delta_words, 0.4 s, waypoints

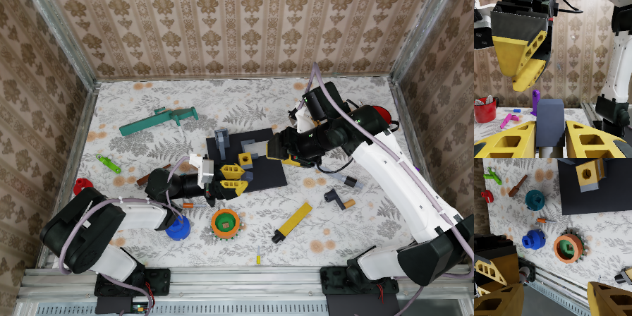R 82 689 397, -61 78 13, 79 61 6, 44. L -2 712 352, 98 -21 2, 2 -2 -100, 18. Camera 965, -2 87 50, 100 2 0

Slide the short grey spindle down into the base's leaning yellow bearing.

R left 12 up 2 near 14 tipnear 3 ccw 1 tipleft 4 close 1 L left 2 near 4 tipaway 4 cw 2 tipright 2 close 18
